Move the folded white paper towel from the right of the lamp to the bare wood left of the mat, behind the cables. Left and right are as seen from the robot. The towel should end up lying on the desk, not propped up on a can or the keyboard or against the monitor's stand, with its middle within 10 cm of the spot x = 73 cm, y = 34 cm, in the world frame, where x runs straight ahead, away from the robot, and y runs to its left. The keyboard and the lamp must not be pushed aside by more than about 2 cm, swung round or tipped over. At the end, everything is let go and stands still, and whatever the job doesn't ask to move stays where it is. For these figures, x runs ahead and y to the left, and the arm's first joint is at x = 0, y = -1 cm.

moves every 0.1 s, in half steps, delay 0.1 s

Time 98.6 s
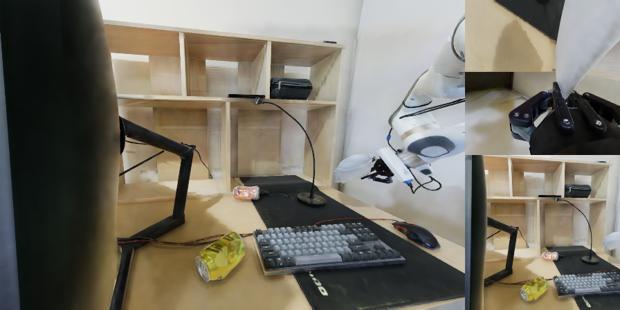C509 R658560430470563571476422558011e615461302

R502502508
R503502506
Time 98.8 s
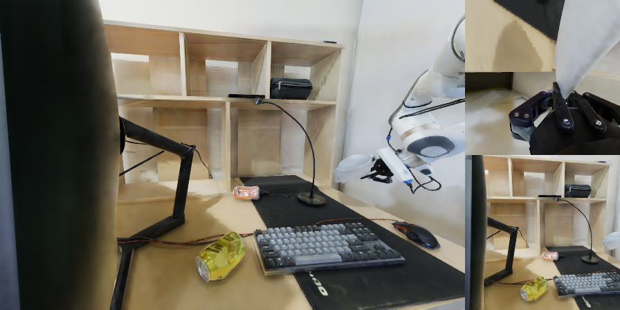C509 R658559430470563572477422558011e615461303

R503502506
R503502506
R503502506
R503502506
R503504504
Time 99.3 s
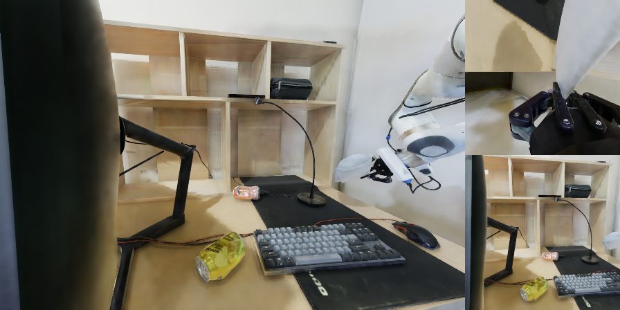C509 R658559430470563572476422558011e615461303

R504506502
R504506502
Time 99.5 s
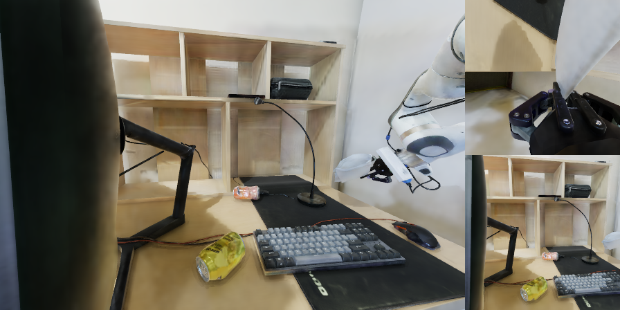C509 R658559431470563572476422558011e615461303

R504502502
hold
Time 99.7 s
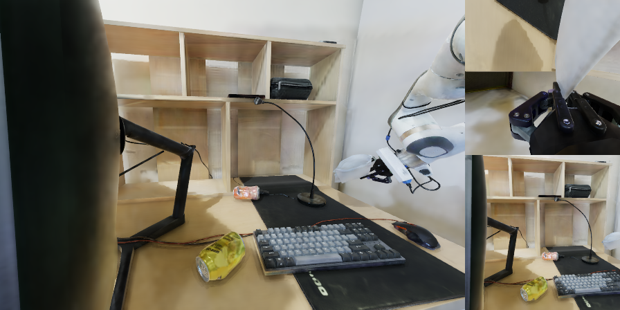C509 R658560431470563572476422558011e615461303

hold
hold
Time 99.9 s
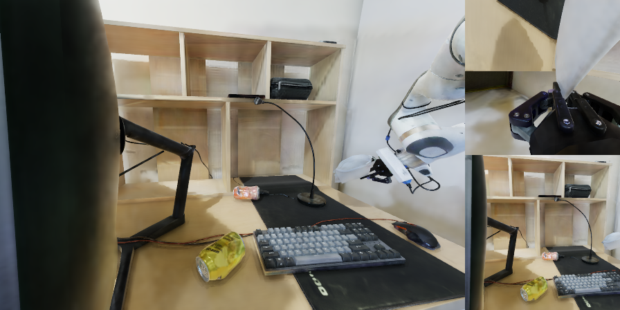C509 R658560431470563572476422558011e615462303

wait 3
R485496476500498500490
R472492455
R454488433503494499490
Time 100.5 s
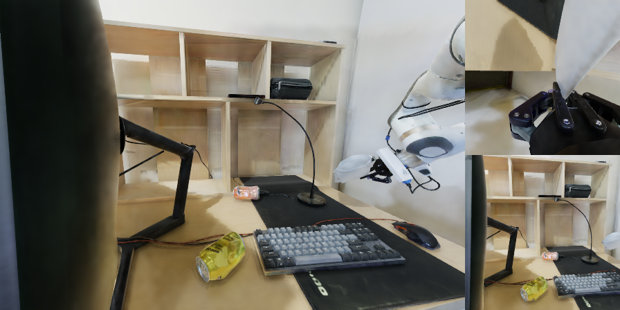C509 R658560431470563572476422558011e615461303

R438482412504492497490
R426474397505490498490
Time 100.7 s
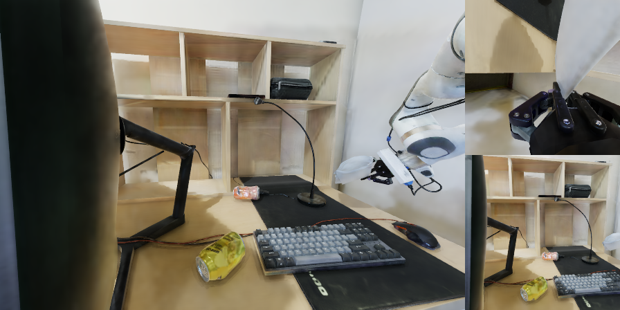C509 R657561428470563572475422558011e614459302

R434474411503490499490
R430472406503490499490
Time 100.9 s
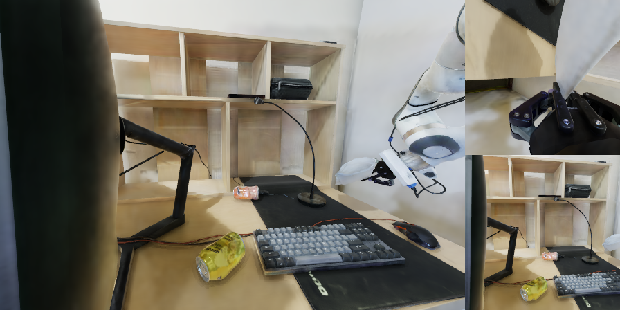C509 R654560423469562572474422556011e613455300

R426472404504490500490
R420472396505488498490
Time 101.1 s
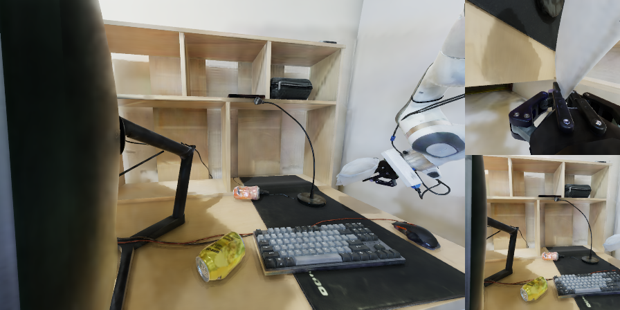C509 R651559419468562572473422556011e612451297

R430476410504490500490
R425474410504490500490
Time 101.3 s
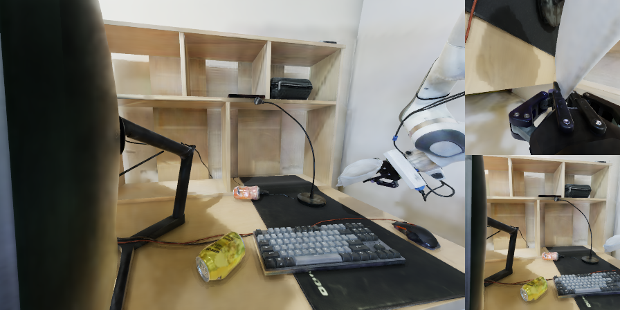C509 R647558414467562572471421555011e611447295

R419472409505488498490
R411472403505488498490
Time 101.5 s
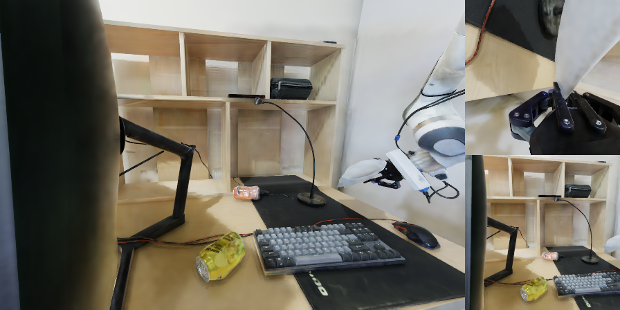C509 R644557409466561572471421554011e610443292

R423476418505490498490
R418474420505490498490
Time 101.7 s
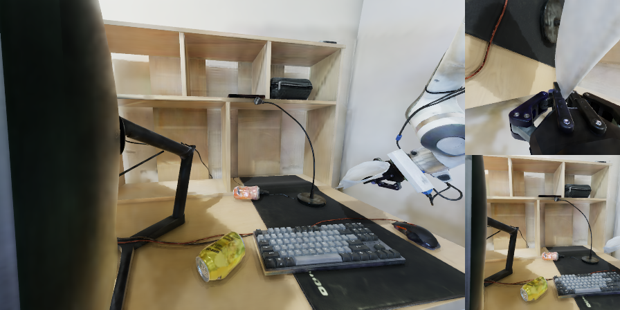C509 R640556404465561571469420552011e609440289

R412476423506488497490
R402476420506488497490
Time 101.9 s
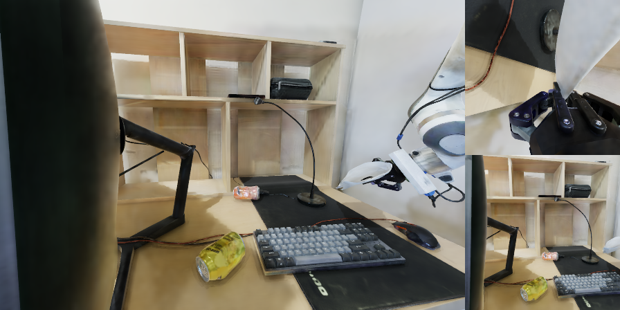C509 R635555401463560571468420551011e608437286

R417480431504490497490
R412480435505488496490
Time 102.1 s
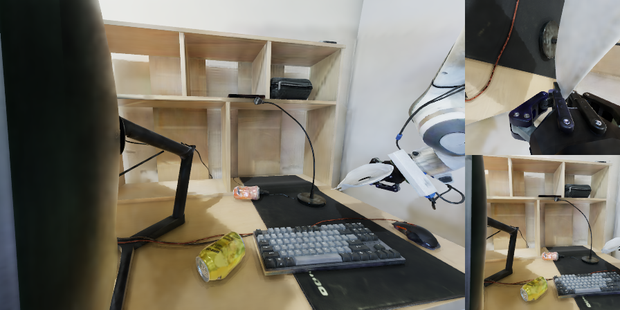C509 R630555397462559571467419549011e607434283

R408480439506488494490
R398482441508486493490
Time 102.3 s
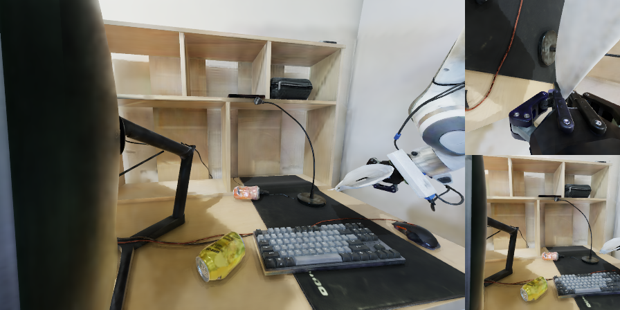C509 R625554394460558571466419547011e606432281

R415484448506488494490
R412486453506488494490
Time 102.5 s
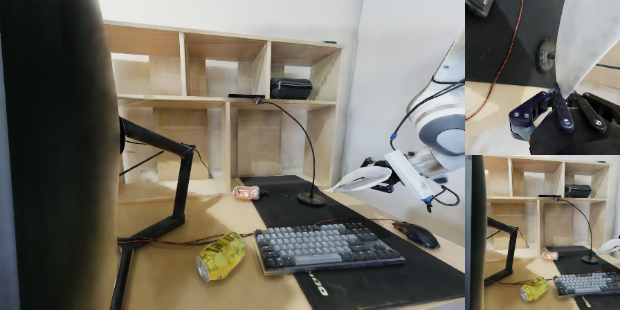C509 R618553392459557571464418545011e604430279

R408486460506488494490
R397486463506486494490
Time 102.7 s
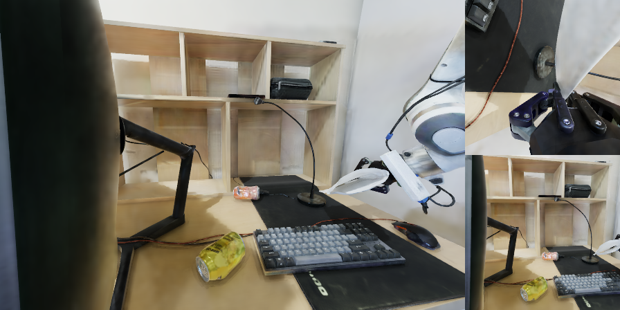C509 R613553391457556571462418543011e603429277

R414488466504488493490
R412490469504488493490
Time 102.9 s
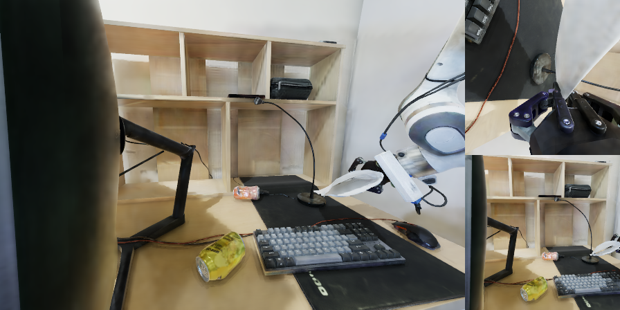C509 R606552390455555570461417540011e602428276

R410490473506488492490
R400490474506486492490
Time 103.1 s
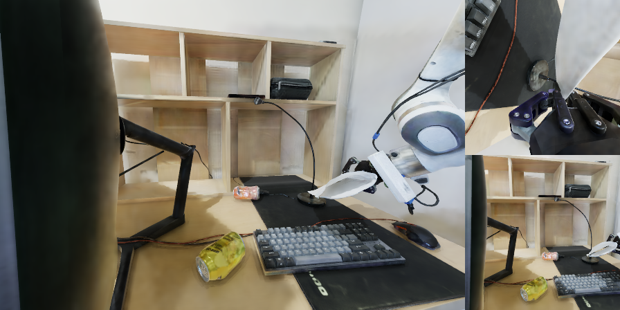C509 R601552390454555570459417539011e601428275

R418492475506488494490
R417492476506488494490
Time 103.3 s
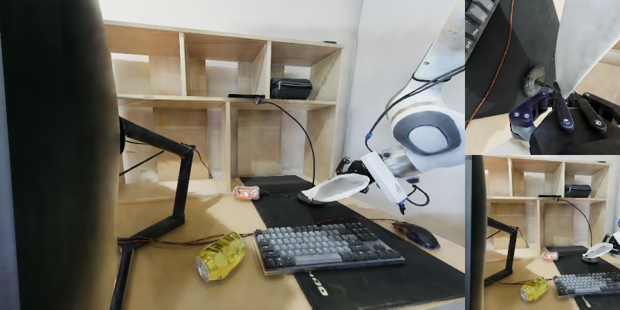C509 R594552390452554569458417536011e599428275

R416490480506488494490
R405490483506488492490
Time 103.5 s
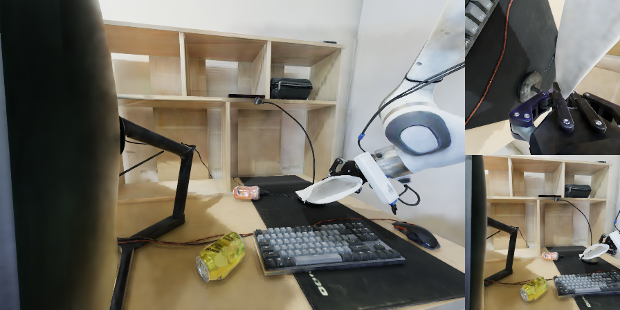C509 R588552390451553569457416534011e598428275

R421492483505490491490
R418492488505488491490
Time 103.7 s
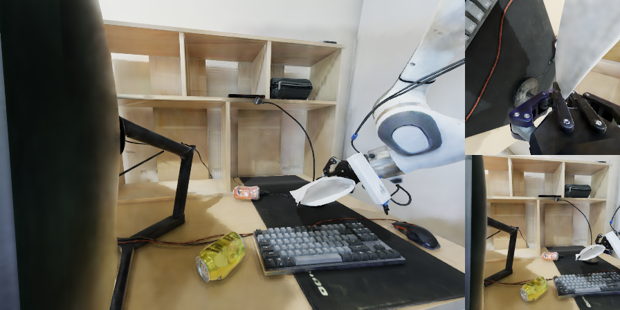C509 R582552390449552568456416532011e596428275

R416490496505488491490
R408490503506488492490
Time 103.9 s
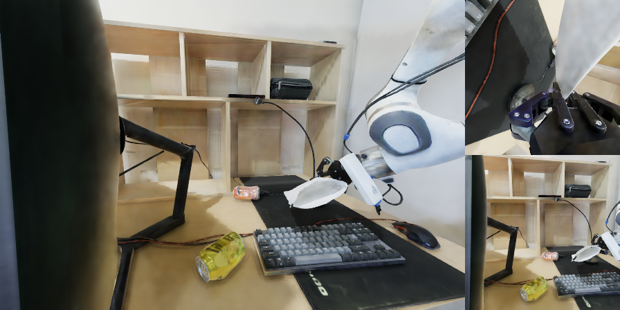C509 R576551389448552568454416530011e595428274

R427494502505490491490
R422500506505490491490
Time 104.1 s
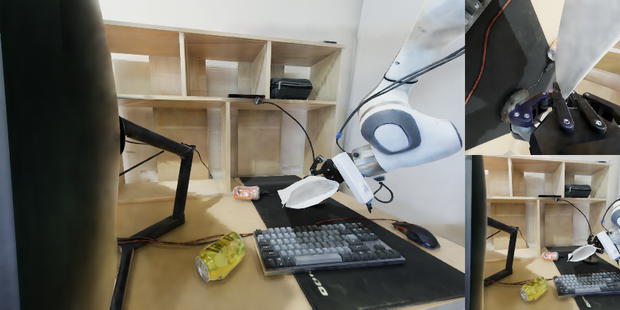C509 R570550390447551567453416527011e593428274

R419504511505490491490
R411506518505490491490
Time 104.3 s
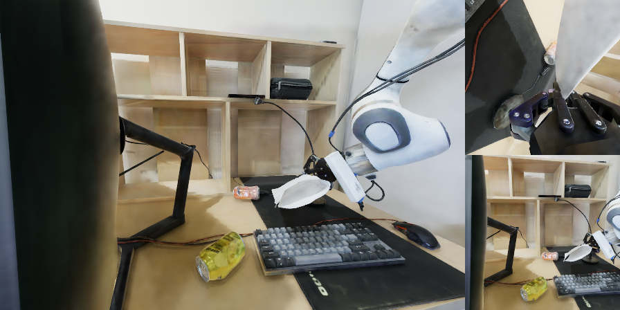C509 R565549391445551567453416525011e592428274

R427508513502492492490
R424510519502492492490
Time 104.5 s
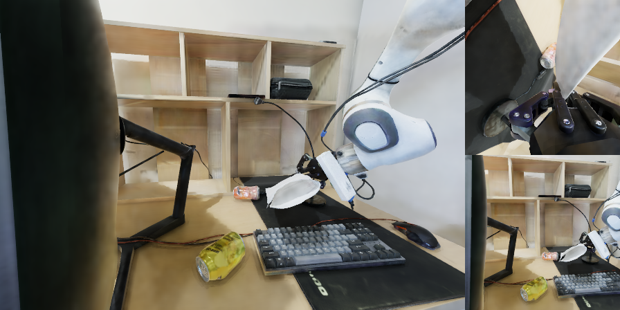C509 R559549392444550566452416523011e590429275

R422508524503492490490
R412508528505492491490
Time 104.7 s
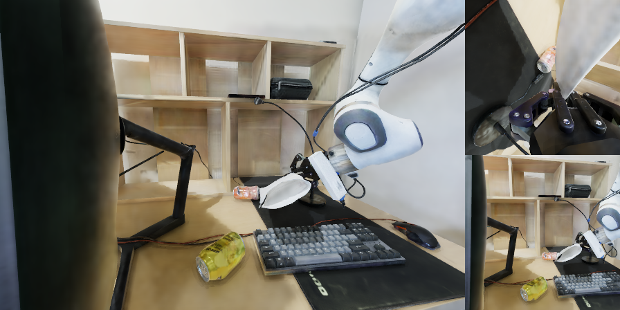C509 R554549394443550565451416522011e588430276

R427508522505494491490
R426510524503492490490
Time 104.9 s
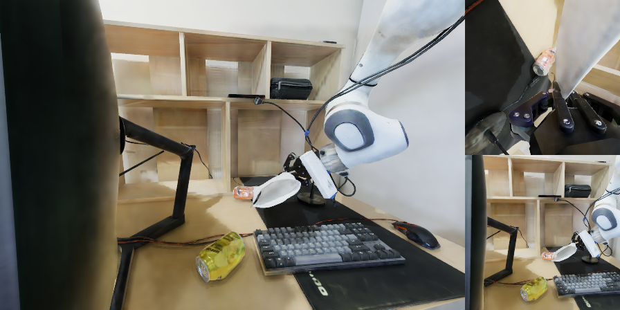C509 R548548396442549565450416520011e586431278

R424510528503492490490
R416508534505492491490
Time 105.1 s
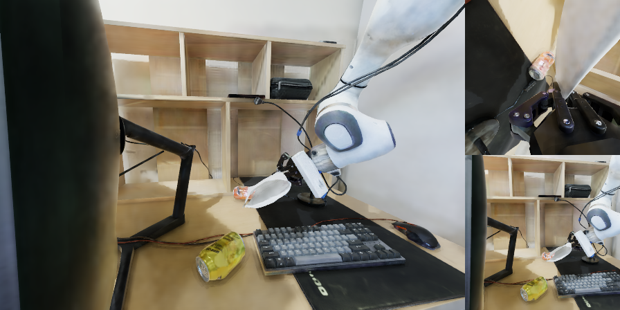C509 R542549398442549565449416519011e584433279

R430508529504494493490
R426510528502494492490
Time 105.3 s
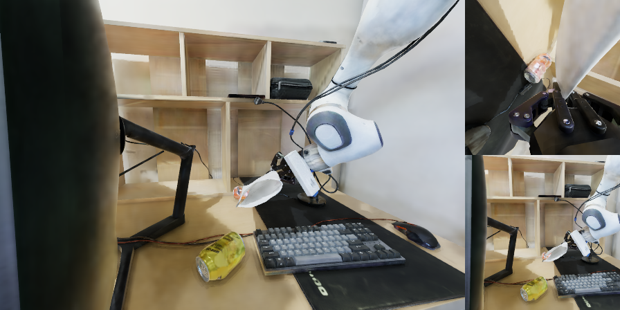C509 R537548401441549564449416517011e582435281

R422510531502494492490
R413506535504492493490
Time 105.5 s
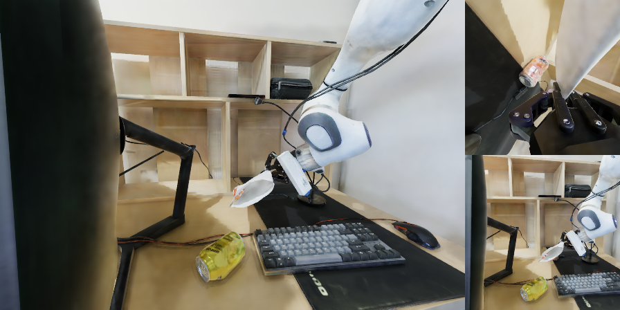C509 R532548403440549564448416515011e580437282

R428506529501494494490
R425508530501494494490
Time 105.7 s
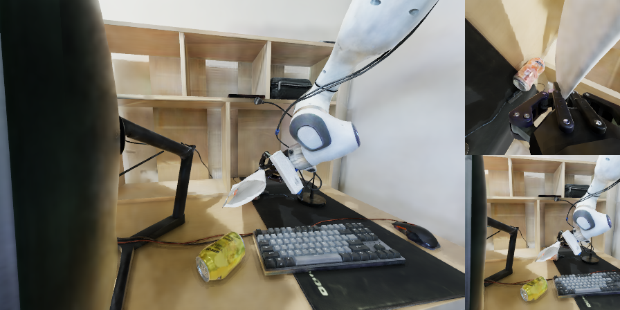C509 R526548405439548563447416513011e578439284

R421508533501494494490
R412508537502492492490
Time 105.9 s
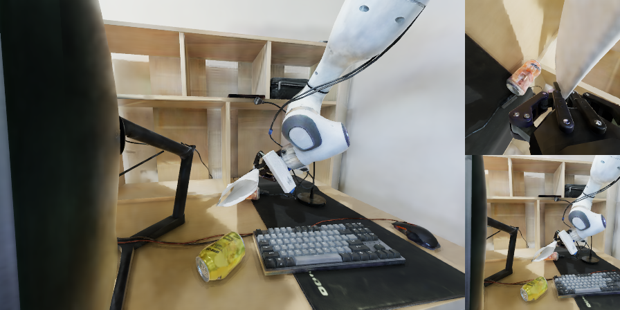C509 R521548407439548563447416512011e576441285

R429508528501494494490
R423510529502492492490
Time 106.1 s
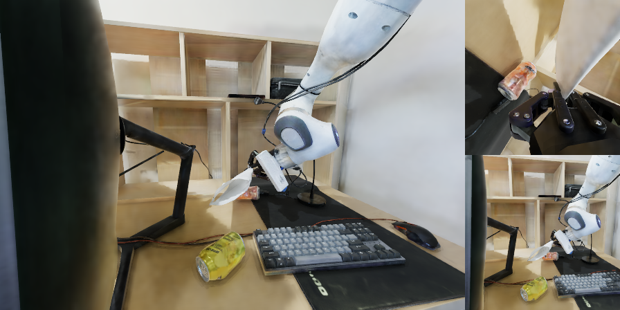C509 R516548410438547563447416510011e574444286

R421512533502492492490
R412512537502490492490
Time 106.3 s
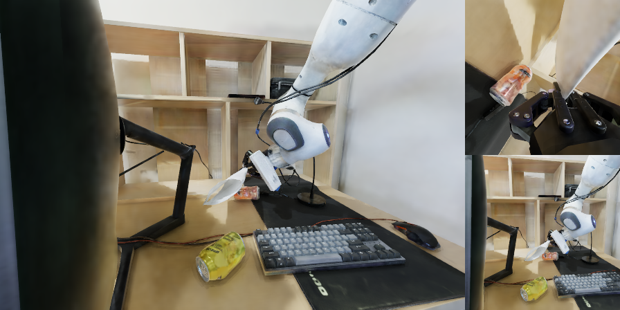C509 R511548412437547562446416509011e572447288

R428512529500492491490
R427526531500492491490
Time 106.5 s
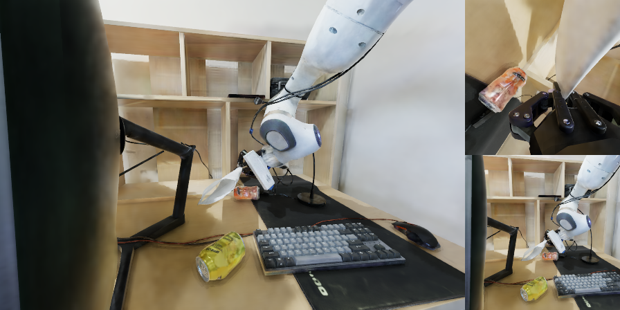C509 R505548415436547561446416507011e569450289

R426538533502494492490
R421548537502494492490
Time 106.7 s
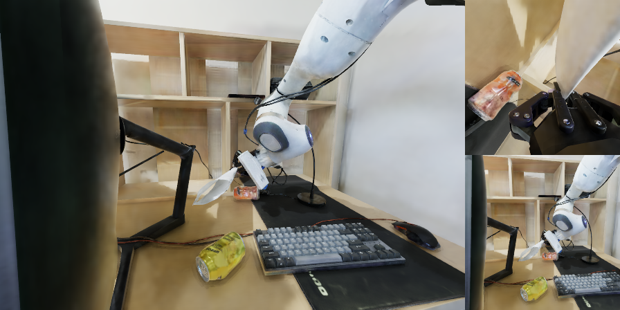C509 R500549416436547560445417506011e567454291

R428566534501496494490
R437574530501496494490
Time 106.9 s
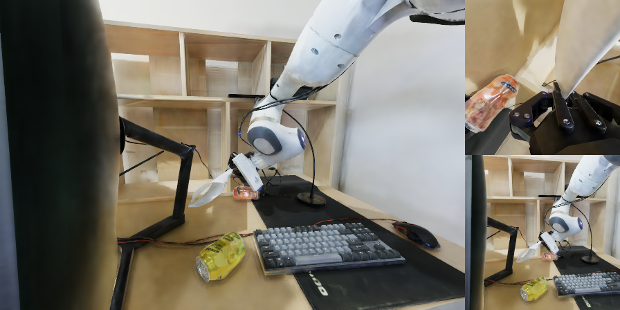C509 R495552419435547560445417505011e565459293

R449574527501498494490
R460564524501498494490
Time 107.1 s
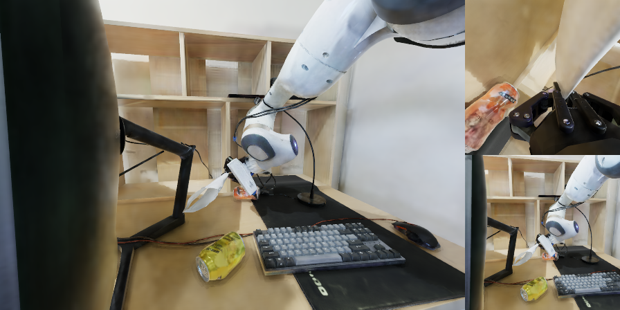C509 R491557420435547559444417505011e562465294

R471542521
R478532516
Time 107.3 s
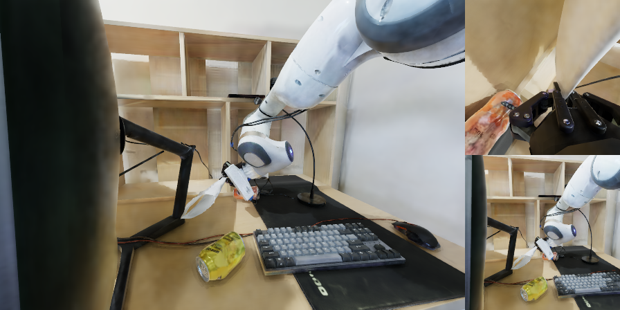C509 R489562421435547559444417505011e561471296

R483526511
R486524506
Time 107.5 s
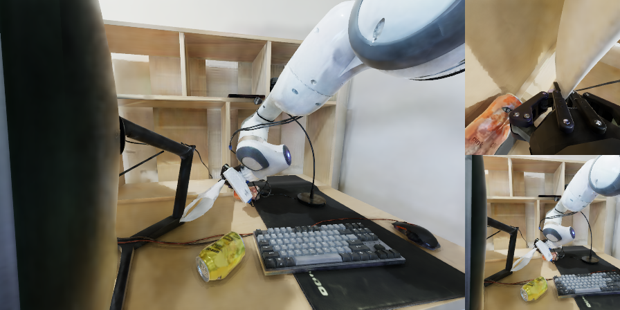C509 R488565423435547559444417505011e560474297

R486524504
R486522501
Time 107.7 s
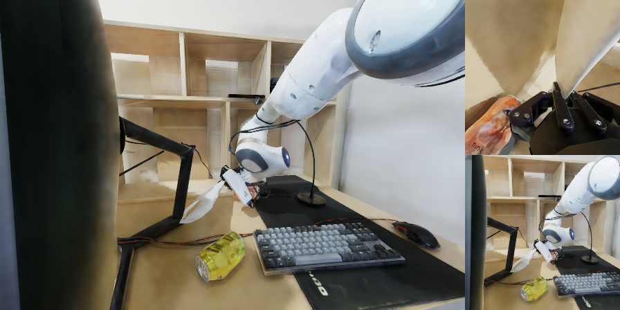C509 R487566423435547559444417505011e560476297

R487522500
R487520500
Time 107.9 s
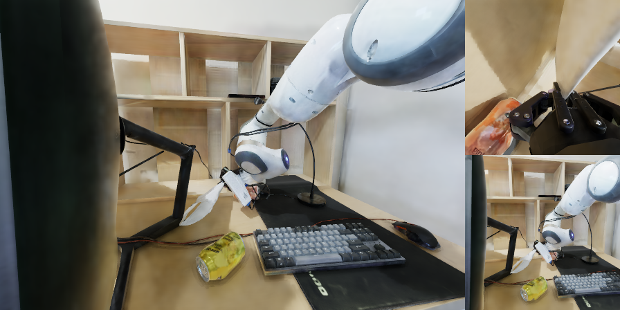C509 R487568423435547559444417505011e559478297

R487518500
R489512499
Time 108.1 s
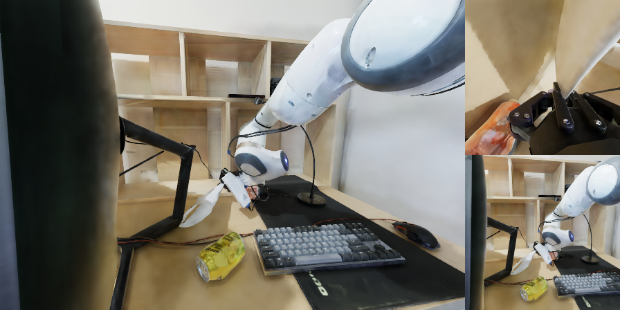C509 R486569423435547559444417505011e559479298

R491508500
R494504499
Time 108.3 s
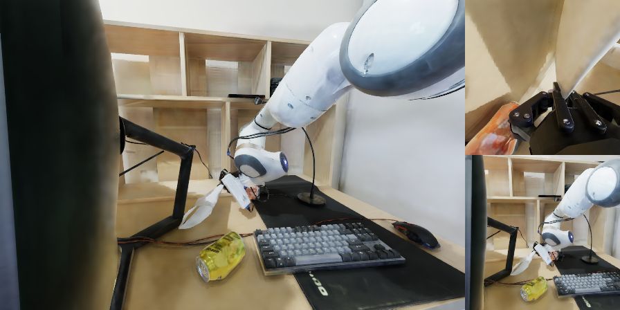C509 R486570423435547559444417505011e559480298

R494502499
R495500497
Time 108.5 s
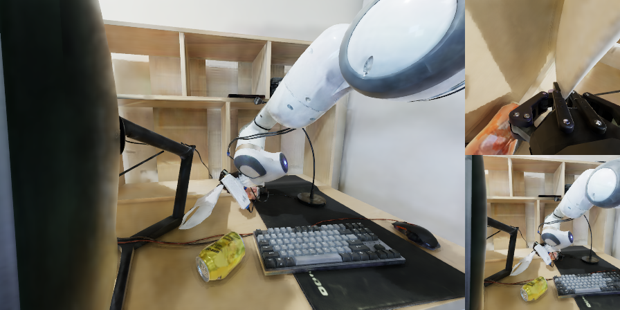C509 R486571424435547559444417505011e559481298

R495500497
R493500496
